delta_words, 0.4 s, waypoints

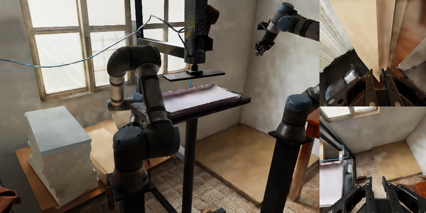R 642 263 1528, -18 90 40, 92 1 39, 32. L -164 735 1142, -6 41 -91, 54 78 32, 29. Camera 824, 0 38 92, 100 0 0

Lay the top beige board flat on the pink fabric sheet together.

R close 1 L down 2 near 1 tipnear 1 tipleft 1 close 1
